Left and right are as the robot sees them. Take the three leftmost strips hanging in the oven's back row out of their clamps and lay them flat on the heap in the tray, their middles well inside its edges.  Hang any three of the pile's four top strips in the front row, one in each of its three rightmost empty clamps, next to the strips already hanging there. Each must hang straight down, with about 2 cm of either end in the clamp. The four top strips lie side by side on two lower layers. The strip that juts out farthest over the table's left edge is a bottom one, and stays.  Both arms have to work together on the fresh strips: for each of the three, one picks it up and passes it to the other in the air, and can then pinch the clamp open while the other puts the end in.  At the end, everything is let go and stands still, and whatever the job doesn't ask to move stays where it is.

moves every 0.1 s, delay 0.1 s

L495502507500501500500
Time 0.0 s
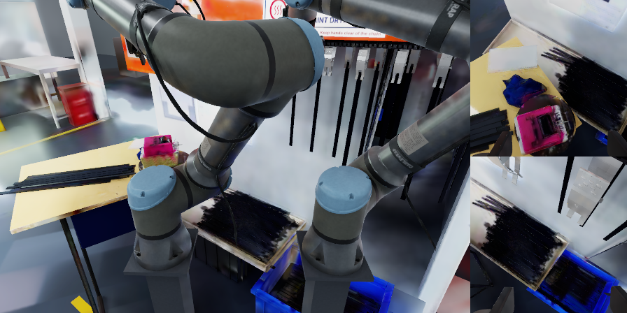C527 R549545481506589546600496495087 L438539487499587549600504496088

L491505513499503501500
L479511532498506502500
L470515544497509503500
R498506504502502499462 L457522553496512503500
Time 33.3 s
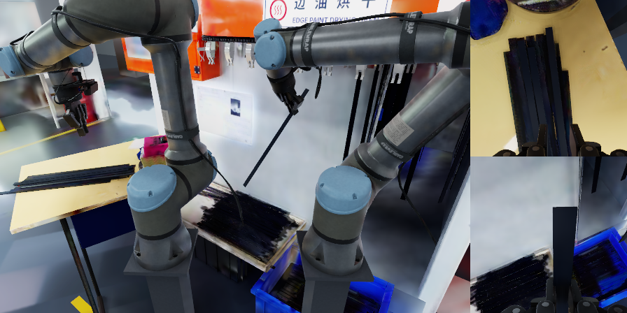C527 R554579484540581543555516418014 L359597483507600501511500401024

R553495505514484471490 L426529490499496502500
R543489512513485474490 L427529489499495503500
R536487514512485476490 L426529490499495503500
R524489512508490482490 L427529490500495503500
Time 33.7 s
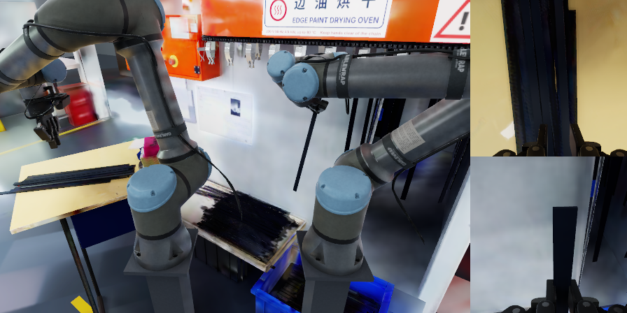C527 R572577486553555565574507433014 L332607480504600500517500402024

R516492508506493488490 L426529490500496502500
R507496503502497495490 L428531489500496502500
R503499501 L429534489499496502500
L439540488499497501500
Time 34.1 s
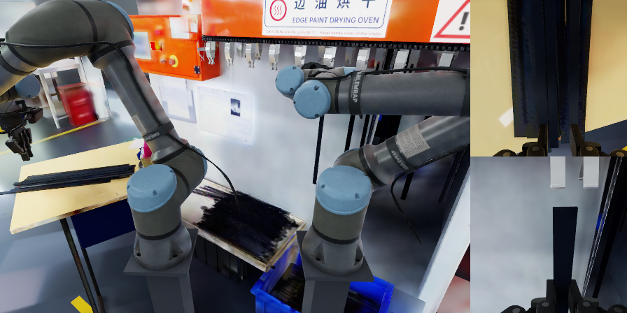C527 R578575489554542573580500440014 L305617477501600501523500403024

L446544488
L464536490
L475525493
L490511496
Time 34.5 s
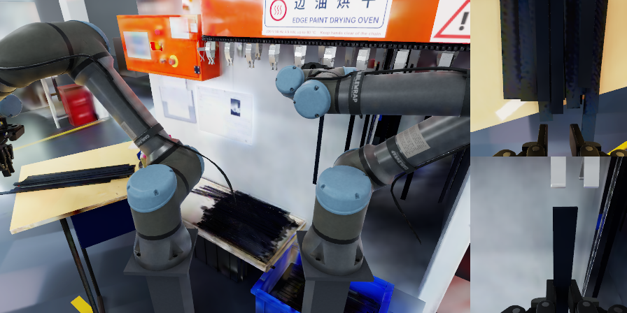C527 R578575489554543572580500440014 L288631473500600500525500403024

L495506498
hold
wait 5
R501495499 L504507501
R502492498 L507513502
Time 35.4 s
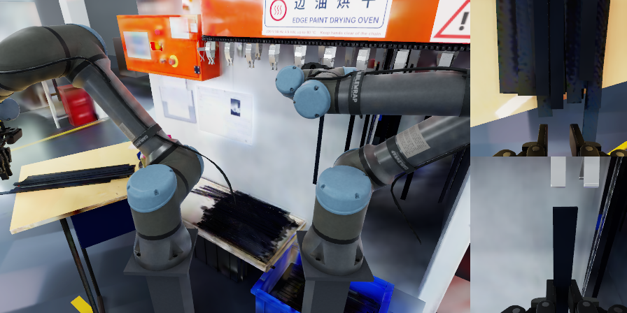C527 R578575489554543572580499440014 L286633472500600500525500403024

R501488498 L511518502
R500487498 L511519503500499500500
R499486499 L508515502
R500486499 L504511502
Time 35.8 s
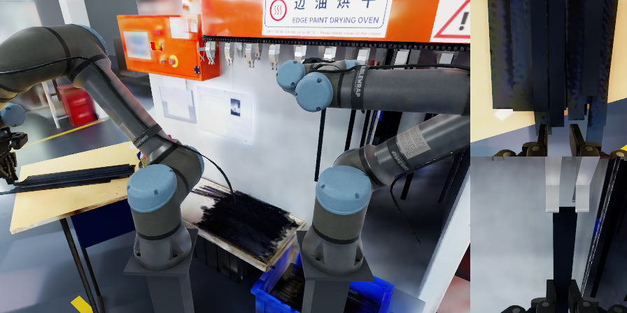C527 R578571488555542572580499440014 L289639473500600500525500403024

R500489500 L501507500
R500490500 L501507500
R499493501 L501504500
R500494501
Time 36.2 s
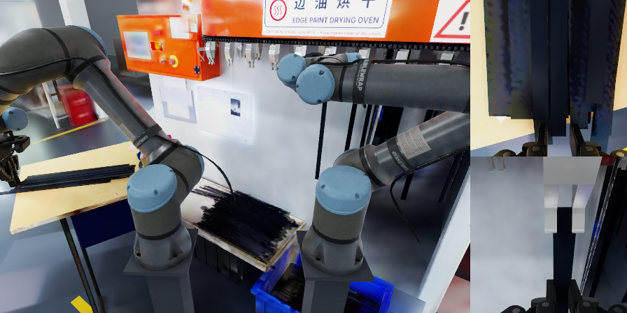C527 R578567488554543572580499440014 L289642473500600500525500403024

hold
hold
R500499500501500500521 L500500500500500500476
R499499499501500500521 L500500500500500500476
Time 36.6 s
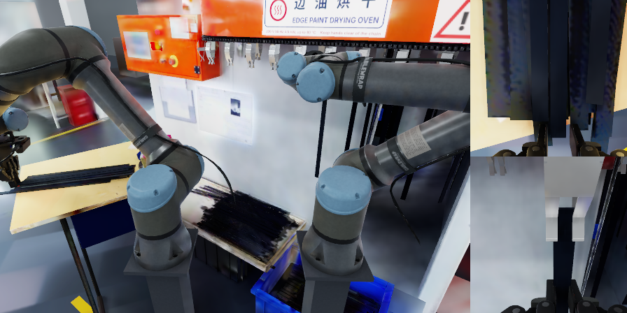C527 R578566488554543572580499440014 L290642473500600500525500403023

R494501493500500500521 L500500500500500500478
R490503486500500500512 L500500500500500500486
R478506470498504504500 L501491500500500500486
R470509459496507507500 L501483500500500500486
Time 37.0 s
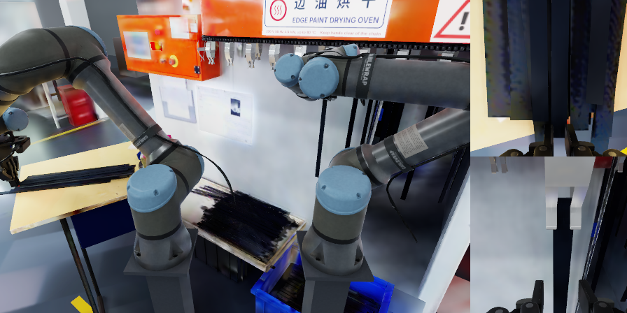C527 R576567485555542572580499440036 L290642473500600500525500403014

R470511459491515514500 L504466502
R477513467487521518500 L506456503
R477512476485525522500 L515439505500502500490
R471511479485524523500 L521430506
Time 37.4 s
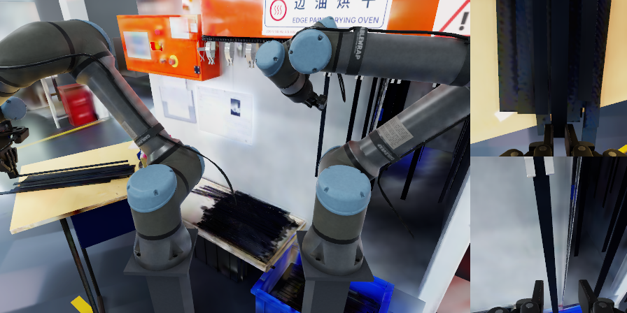C527 R566571471558560555566505425036 L292631474501600500525500403014

R460508485486522525500 L527422508501503499490
R453506489486522526500 L530424509501502499490
R444502498486520528500 L541430509501503499490
R439500504487519529500 L550437510500504499490
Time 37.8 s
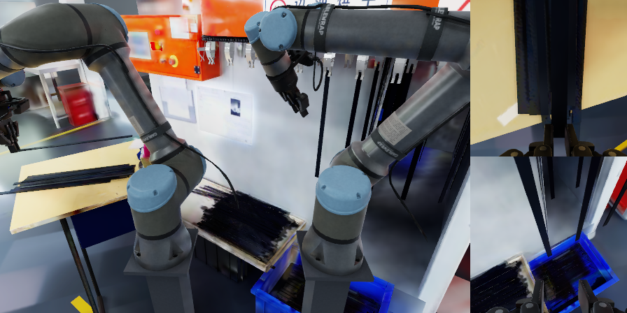C527 R551574466546585526539507408036 L303604476503600500522500402014

R433494515489517530500 L564454510500504499490
R430490521490516531500 L571466510500504498490
R432484532491514531500 L577481509501504498490
R434480537493512531500 L578488509501504498490
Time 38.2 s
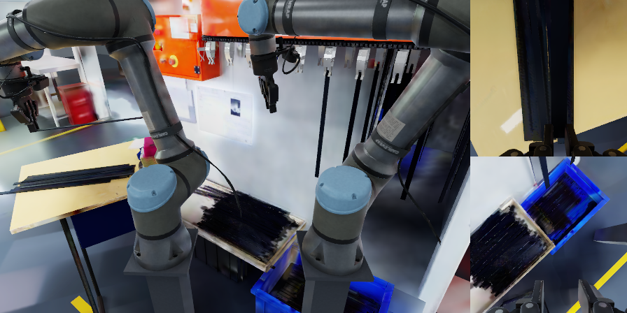C527 R526572472513599506516504401035 L326589480505600500517499401014

R442477541495510528500 L580494509501504498490
R448477540497508525500 L580494510501504499490
R464483530498506518500 L580494509501505498490
R475489520498504512500 L580495509500505498490
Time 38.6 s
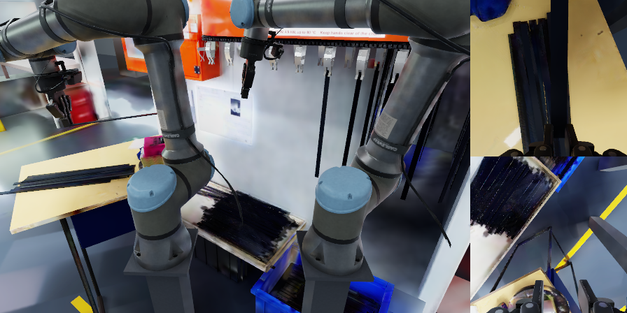C527 R506564486478598500503501400035 L356586483508600500512499401014

R489495508499502505500 L580495509500504498490
R495498504 L580495509500504498490
L580495509501504498490
L579495509501504498490
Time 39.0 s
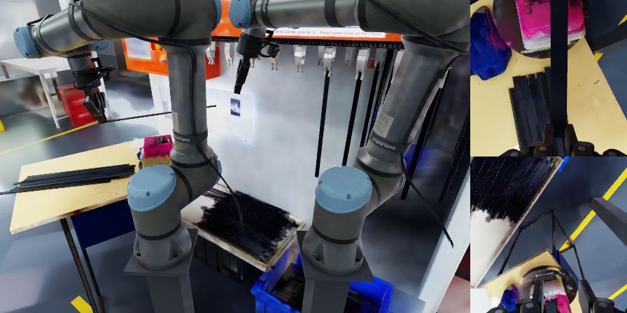C527 R502562490471596500500500400035 L385585486511599500506499400014

L576496509501504498490
L571496508501504498490
L552497505500503499490
L535497503
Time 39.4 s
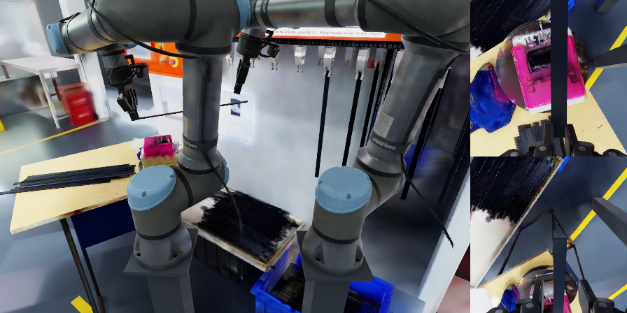C527 R501562490471596500500500400035 L412584489514599500501500400014

L515498502
L507499501
hold
hold
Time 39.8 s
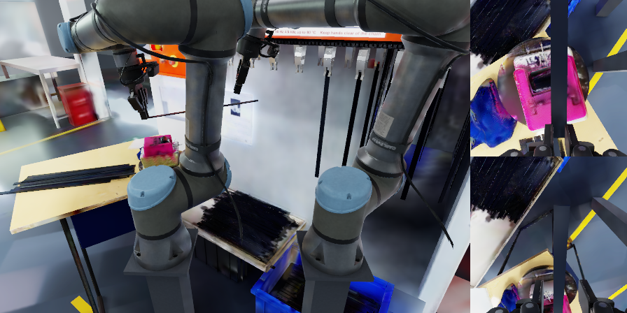C527 R501562490471596500500500400035 L419584489514599499500499400014

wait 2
R499505500
R498510500
R495522500
R493530500
R493529500
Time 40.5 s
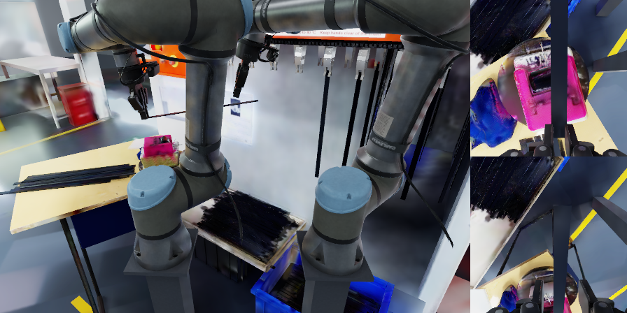C527 R500566489471596500500500400035 L419584489514599500500499400014

R495520501
R498510501500500500464
R499506501500500500464
R500502500500500500465
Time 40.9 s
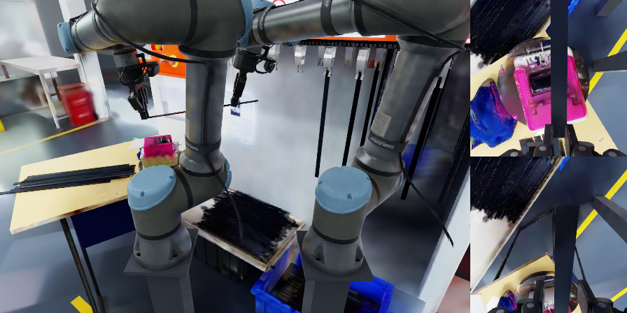C527 R499573490471596500500500400026 L419583489514599500500499400014

R500501500500500500483
R500501500499500500485
R500501500499500500485
R500501500500500500485
